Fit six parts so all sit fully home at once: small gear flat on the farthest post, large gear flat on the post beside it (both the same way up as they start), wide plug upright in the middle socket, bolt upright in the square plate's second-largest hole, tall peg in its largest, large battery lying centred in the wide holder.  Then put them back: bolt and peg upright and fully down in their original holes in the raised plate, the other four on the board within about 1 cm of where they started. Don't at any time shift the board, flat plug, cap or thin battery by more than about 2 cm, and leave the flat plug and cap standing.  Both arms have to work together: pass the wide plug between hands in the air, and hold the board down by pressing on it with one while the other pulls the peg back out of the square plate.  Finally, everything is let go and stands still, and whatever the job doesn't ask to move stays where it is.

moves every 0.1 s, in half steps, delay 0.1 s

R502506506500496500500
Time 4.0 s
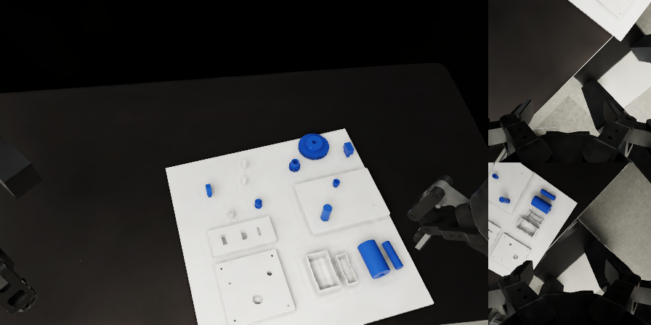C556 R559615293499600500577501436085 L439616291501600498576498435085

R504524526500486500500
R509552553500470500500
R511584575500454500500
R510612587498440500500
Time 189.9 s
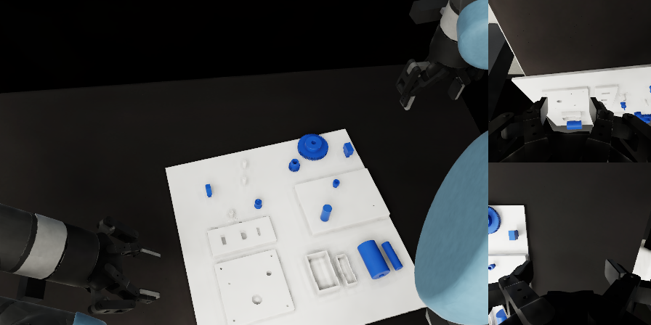C556 R583652386500600500596500527085 L468666310566574507490500600051

hold
hold
hold
hold
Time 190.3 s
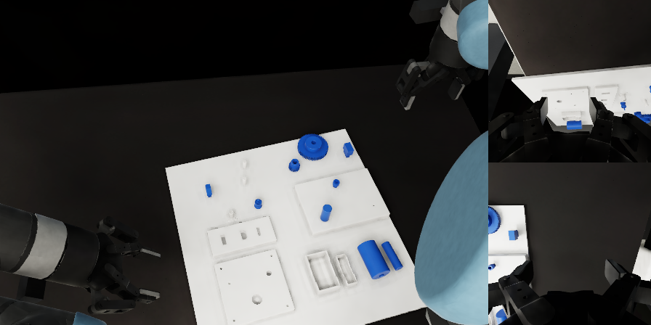C556 R583652386500600500596500527085 L468666310566574507490500600051

hold
hold
hold
hold
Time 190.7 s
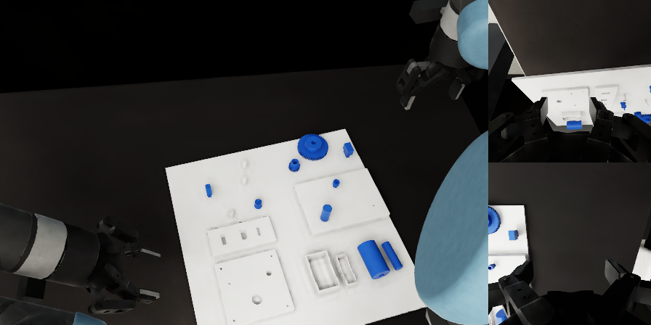C556 R583652386500600500596500527085 L468666310566574507490500600051

done
